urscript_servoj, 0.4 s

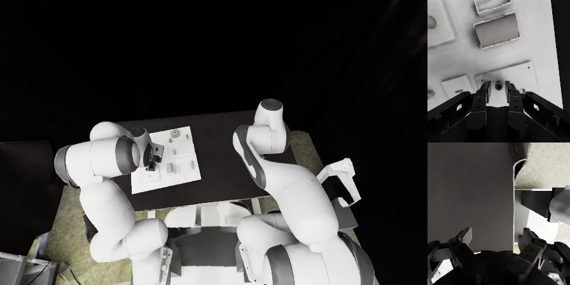R joints -1 -41 1 -155 1 112 44, 323 -249 309, -2 0 -100, -100 0 2, 85. L joints 10 14 -6 -147 6 161 51, 445 276 43, -1 1 -100, -99 11 1, 26. Camera -175 -33 1194, 55 -3 -83, -6 -100 -1
servoj([-0.0088, -0.7212, 0.0105, -2.6972, 0.0131, 1.9609, 0.7722]) # right
rq_move(0) # right
servoj([0.1800, 0.2511, -0.1066, -2.5618, 0.0972, 2.8036, 0.8822]) # left
rq_move(178) # left

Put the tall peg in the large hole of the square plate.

servoj([0.1777, 0.1470, -0.1361, -2.5509, 0.0575, 2.6867, 0.8849]) # left
